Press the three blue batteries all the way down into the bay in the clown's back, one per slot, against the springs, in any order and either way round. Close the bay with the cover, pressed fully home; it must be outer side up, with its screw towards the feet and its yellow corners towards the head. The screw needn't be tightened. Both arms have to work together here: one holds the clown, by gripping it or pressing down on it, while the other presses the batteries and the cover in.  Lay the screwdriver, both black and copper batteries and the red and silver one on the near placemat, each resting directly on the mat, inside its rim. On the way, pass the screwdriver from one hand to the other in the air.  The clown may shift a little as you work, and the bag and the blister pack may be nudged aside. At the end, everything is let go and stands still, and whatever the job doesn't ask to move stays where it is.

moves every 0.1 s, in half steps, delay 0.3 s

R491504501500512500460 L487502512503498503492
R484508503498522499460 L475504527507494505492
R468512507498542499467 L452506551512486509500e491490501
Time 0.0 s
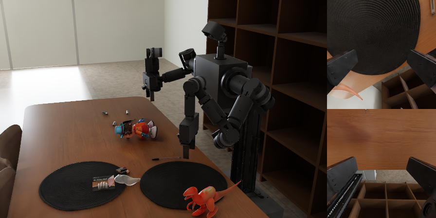C520 R476681797504600500467501594086e484652842 L529678597501600501535499594086e569649580

R452518510499560497480e507490526 L430508570516482514500e485492505
R443522511499572497493e507492526 L419508581520482516500
R438524513498580499500 L411510591524480517500
R436526513499580497500 L409510592523478519500
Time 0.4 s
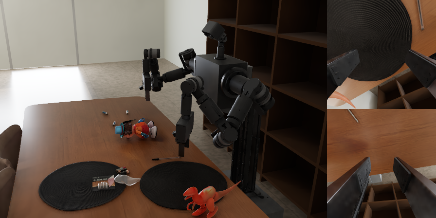C520 R470683798503600499492501600036e484652843 L521678604496600507529495596079e567649582

R433528514498580495500 L409510592524478517500
R433526514497580497500 L409510592524480515500
R433526514497578497500 L411510593523482513500
R436526513498576495500 L411510593526482511500
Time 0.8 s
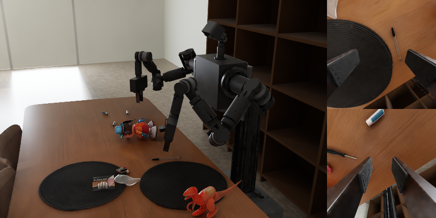C520 R455688801503600496551502586032e485651847 L502679623480596521515482597079e561653590

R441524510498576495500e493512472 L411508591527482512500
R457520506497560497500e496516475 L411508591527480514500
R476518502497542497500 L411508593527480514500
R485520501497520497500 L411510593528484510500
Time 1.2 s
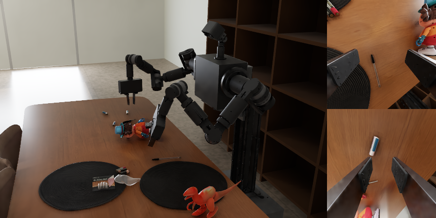C520 R440693806502600494592501539032e485651845 L482681643466588534505466594079e555657601

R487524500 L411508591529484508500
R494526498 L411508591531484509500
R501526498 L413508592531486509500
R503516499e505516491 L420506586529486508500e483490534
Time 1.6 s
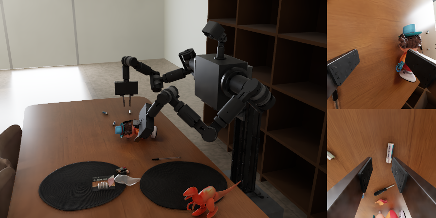C520 R435697807501600492599500514032e485654842 L462683663453576545497448585079e551661614

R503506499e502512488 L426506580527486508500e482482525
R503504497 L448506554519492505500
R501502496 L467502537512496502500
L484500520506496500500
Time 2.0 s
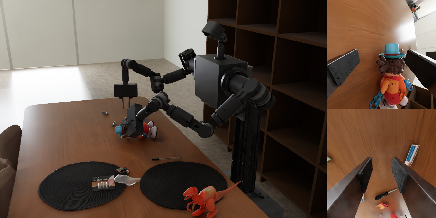C520 R434701807501600492599500514032e485656841 L443684681443562554492430571079e548661624

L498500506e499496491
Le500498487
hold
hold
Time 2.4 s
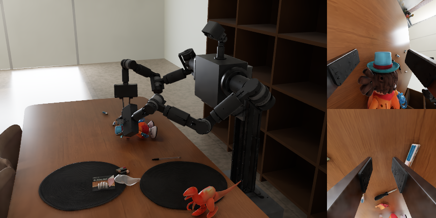C520 R434701807501600492599500514032e485656841 L437685688440557557492425566079e546659628

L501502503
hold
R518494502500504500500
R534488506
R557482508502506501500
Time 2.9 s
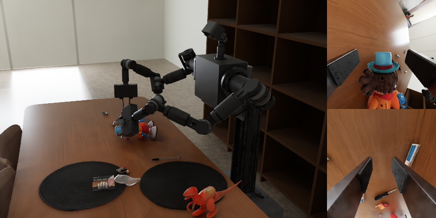C520 R434701806501600491599500514032e486656841 L437685688440557556491425566079e546658626

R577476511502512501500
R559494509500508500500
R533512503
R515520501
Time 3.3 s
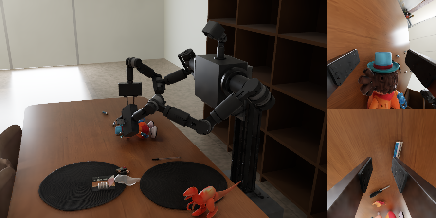C520 R444698807501600492600500508032e489659844 L437685688440557556491425566079e546658626

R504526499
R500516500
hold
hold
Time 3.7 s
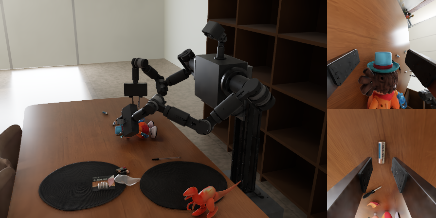C520 R450700808500600491600500507032e493663847 L437685688440557556491425566079e546659626

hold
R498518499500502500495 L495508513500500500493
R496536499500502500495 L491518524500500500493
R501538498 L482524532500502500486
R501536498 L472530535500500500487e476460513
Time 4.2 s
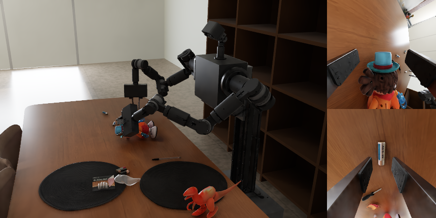C520 R450702808500600491600500506031e494664847 L436685688440556557491425565077e545658627

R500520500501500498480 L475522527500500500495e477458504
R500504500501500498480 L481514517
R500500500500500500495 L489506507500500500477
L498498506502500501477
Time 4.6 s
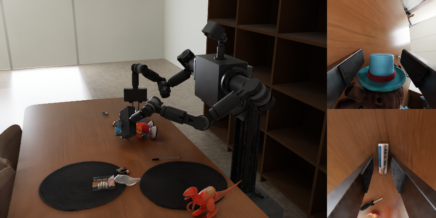C520 R450709808501600492600500505021e496666848 L432691695440557557491425565062e543654630

L500498500499500502492
L500500500500500500494
R500500500500500500504 L500500500501500498494
L500500500500500500494
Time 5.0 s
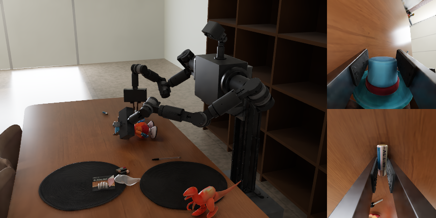C520 R450710808501600492600499505013e496666848 L430692696440557557492425566045e541650632

L500500500499500502504
hold
hold
hold
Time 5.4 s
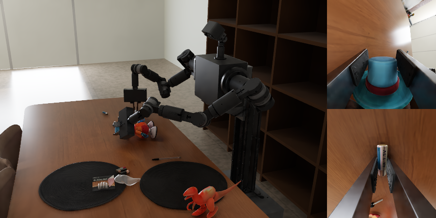C520 R450710808501600492600499505013e496666848 L430692696440557557492425566045e541650632

hold
R501482498
R501464498
R503446474497510501500
R507432447496520501500
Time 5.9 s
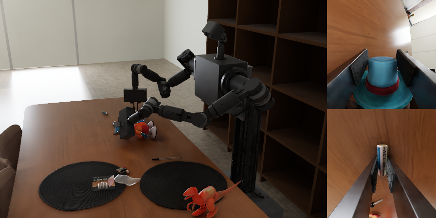C520 R450709808501600492600499505013e496666847 L430692696440556557492425566045e541651632

R511426419496528501500
R513424400496536501500
R514430392494536500500
R513436390494536500500e464462419
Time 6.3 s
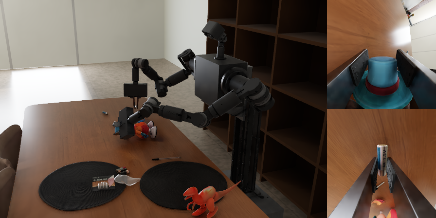C520 R451697800500600490600499493013e490663840 L430692696440556557492425566045e541651632

R515448384492538499500e471462421
R516460380492540499500
R516474376492542497500
R516486374491544497500
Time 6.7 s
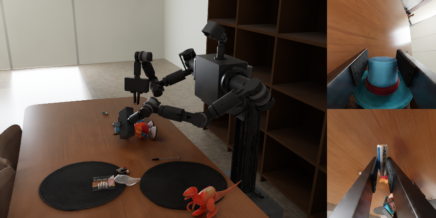C520 R454682777496599486593498463013e482657821 L430692696440556557492425566045e541651632

R519494373491544497500
R519496373491542497500
R519500373489542496500
R519504373489544496500
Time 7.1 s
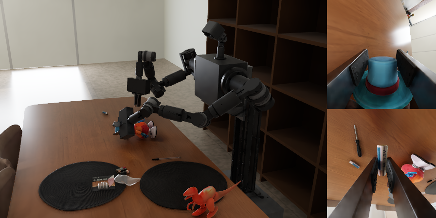C520 R458678750493598481574492434013e481653802 L430692696440556557492425566045e541651632

R518504387491538497500
R514504403491532497500
R509508433495522496500
R506512460499512497500
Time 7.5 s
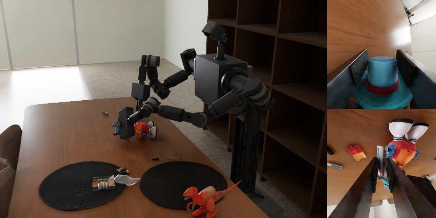C520 R462678723489597476548484413013e486650785 L430692696440556557492425566045e541651632

R502520482503506497500e496490499
R499526496506500496500e491492507
R498514499
hold
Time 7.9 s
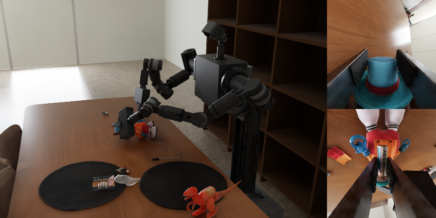C520 R464681710488596475534481408013e490648777 L430692696440556557492425566045e541651632

hold
hold
R497508501504500501500
R497516503510500502500
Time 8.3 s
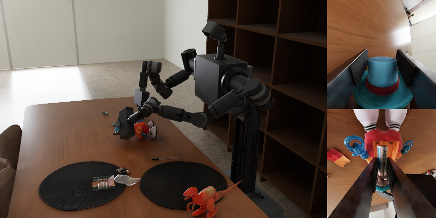C520 R464683709489597478533482407013e489647777 L430692696440556557492425566045e541651632

R497516501506500500500
R498512499
R500510500
R500506500
R500502500500500500514e493494508
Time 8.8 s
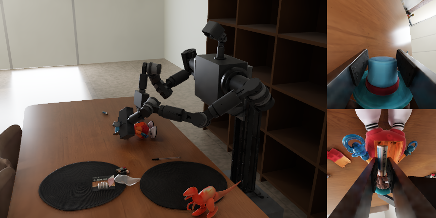C520 R464686710489598481533486407013e489646776 L430692696440556557492425566045e541651632

R500502500500500500509e493494508
hold
hold
hold
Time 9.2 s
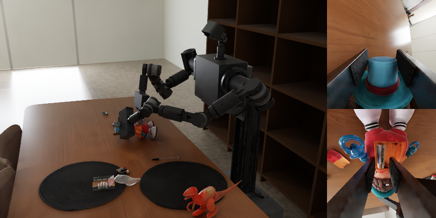C520 R464687710489598482534486407023e489647777 L430692696440556557492425566045e541651632

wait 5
R504498499503502503500
R508498501505502504500
R513498500508502503500
R515500499509504503500
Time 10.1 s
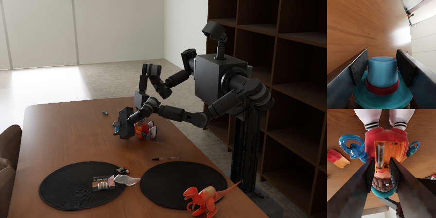C520 R464687710488598482533487407023e489646777 L430692696440556557492425566045e541651632

R511500500506502502478
R503500499500500500478
hold
hold
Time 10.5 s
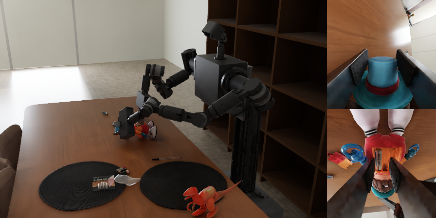C520 R466687709486598487532492405012e490645774 L430692696440556557492425566045e541651632

hold
R500506500
R500514500
R500516500
R498516499
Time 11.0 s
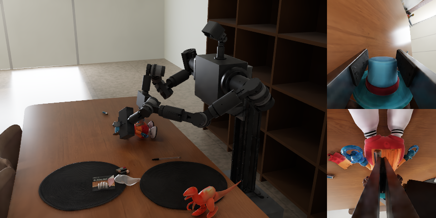C520 R467687709486598487532492405000e491645774 L430692696440556557492425566045e541651632

R498512499e495500509
R498514499e495500509
R498514499
R498514499
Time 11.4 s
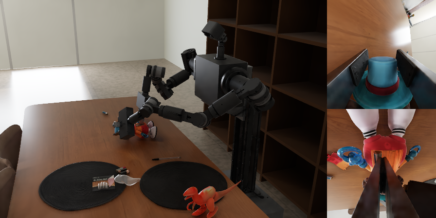C520 R466689709485598486532492406000e491646774 L430692696440556556491425566045e541651632

R498514499
R498512499
R498512499
R498512499
R498512499
R498512499
R498512499
R498512499
R498512499
R498512499
R498512499
R498508499
R498504499
R496504499
R494502498
R492504497
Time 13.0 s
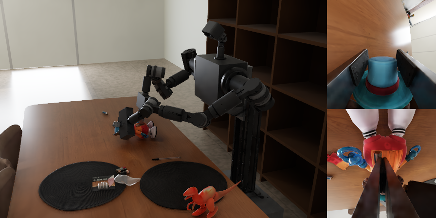C520 R466689709485598486532492406000e490646775 L430692696440556556491425566045e541651632

R492506497
R496502499
hold
hold
